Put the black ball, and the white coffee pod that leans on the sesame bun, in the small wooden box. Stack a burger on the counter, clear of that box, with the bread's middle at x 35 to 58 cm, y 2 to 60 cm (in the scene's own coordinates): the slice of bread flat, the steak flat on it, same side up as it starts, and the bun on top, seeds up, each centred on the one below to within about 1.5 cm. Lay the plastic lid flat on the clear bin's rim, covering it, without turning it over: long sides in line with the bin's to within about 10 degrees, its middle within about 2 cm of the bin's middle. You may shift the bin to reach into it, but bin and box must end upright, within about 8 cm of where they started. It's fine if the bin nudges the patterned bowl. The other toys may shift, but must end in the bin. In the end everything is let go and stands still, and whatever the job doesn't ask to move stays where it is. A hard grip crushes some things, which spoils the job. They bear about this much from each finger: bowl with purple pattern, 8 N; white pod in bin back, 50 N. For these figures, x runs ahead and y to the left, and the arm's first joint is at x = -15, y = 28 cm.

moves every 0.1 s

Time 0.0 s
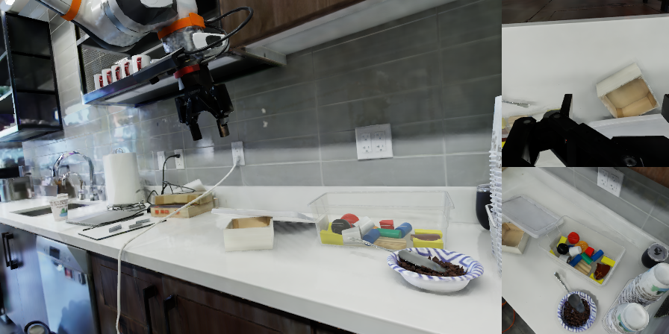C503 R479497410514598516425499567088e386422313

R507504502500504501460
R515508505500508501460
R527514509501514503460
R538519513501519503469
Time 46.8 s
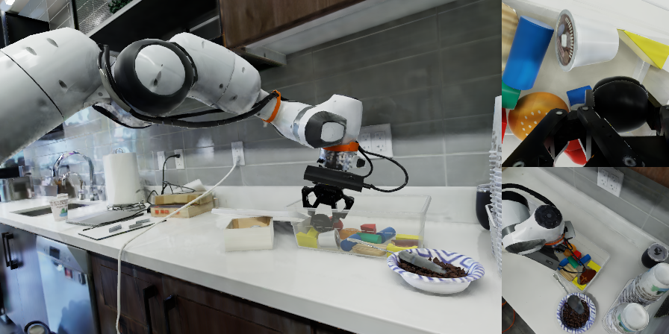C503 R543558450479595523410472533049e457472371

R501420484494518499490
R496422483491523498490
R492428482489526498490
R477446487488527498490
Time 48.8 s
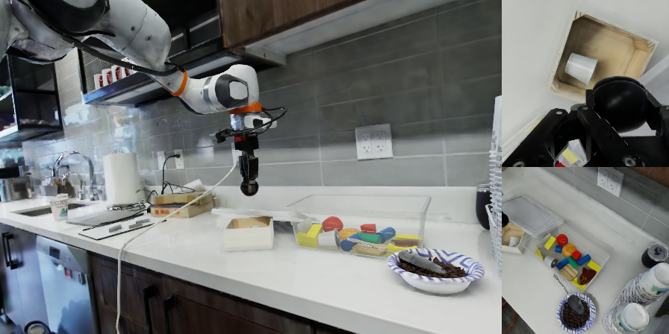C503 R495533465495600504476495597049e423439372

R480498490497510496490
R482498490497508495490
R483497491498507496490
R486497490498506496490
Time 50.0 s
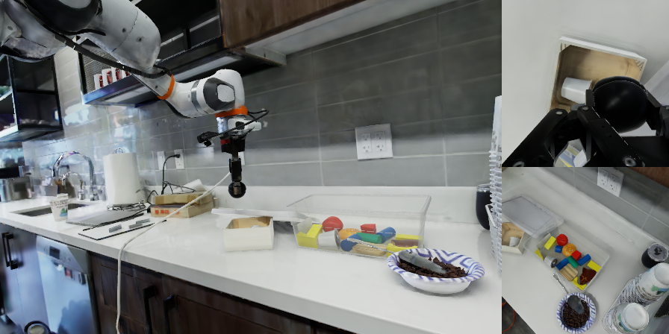C503 R486534467497600500490500600049e419438372

R498496487500501497490
R497495487500501497490
R496497488
R495500489
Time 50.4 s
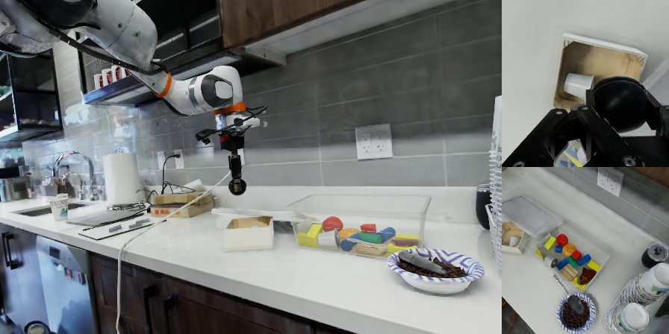C503 R486531466500600501491499600049e418436370

R495504491
R497507494
R500507498
R501504500
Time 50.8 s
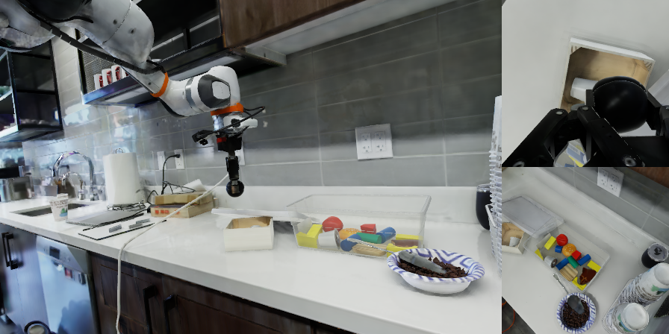C503 R485532463499600500491500600049e417435368

R502501502
R502500503
R502500503
R502500503
R502500503
R502500503
R502500503
R502500503
R502500503
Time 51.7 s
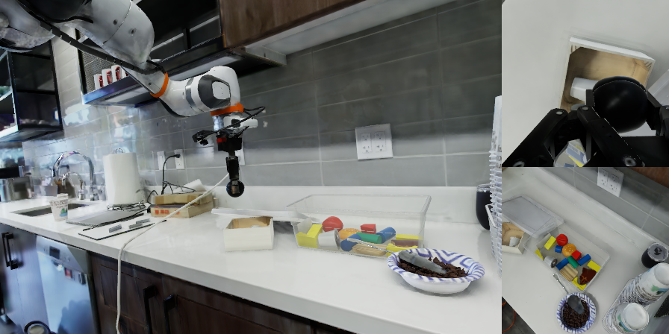C503 R485532463500600500491500600049e417435368

R501501502
hold
hold
hold
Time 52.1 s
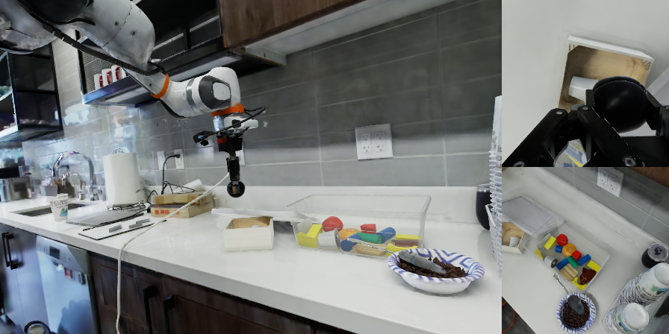C503 R485533464500600500491500600049e417435369

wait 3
R499514497
R499529496
R499530496
R499539498
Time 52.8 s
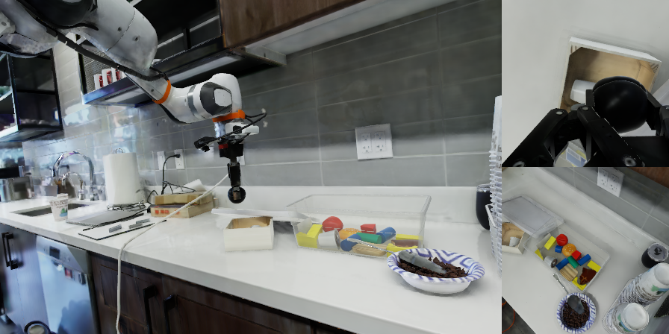C503 R486538463500600498491502600049e418437371

R499544499
R498541499
R497543500
R496540501503499501490
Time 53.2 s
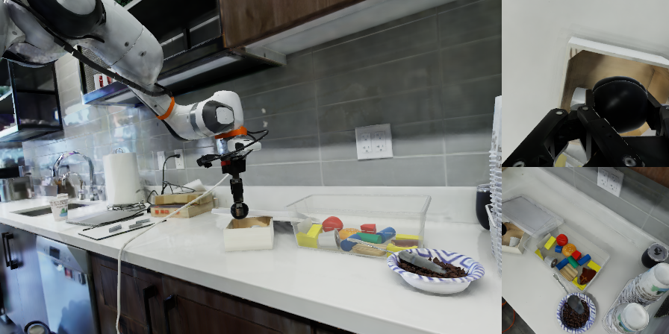C503 R486550463501600497491503600049e419440375

R495536501503499501490
R495530501503499501490
R494524501503499502490
R494520501504499502490
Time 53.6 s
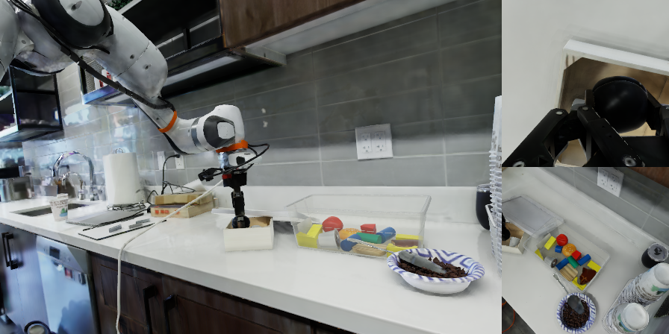C503 R486559463501600496492504600049e420443378

R495516501504499502490
R495514501504499502490
R495513501504498502490
R494512501504498502490
